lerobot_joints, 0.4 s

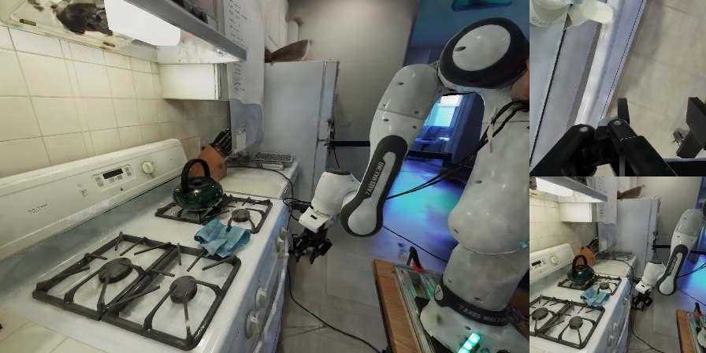R joints -49 9 28 -161 -18 180 -115, 398 -102 -67, 20 0 -98, -91 -38 -19, 48. Camera 358 522 451, 29 -90 -33, -95 -32 4
{"j1.pos": -48.8, "j2.pos": 8.7, "j3.pos": 28.1, "j4.pos": -161.4, "j5.pos": -17.6, "j6.pos": 180.1, "j7.pos": -115.2, "grip.pos": 55}

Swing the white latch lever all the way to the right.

{"done": true}
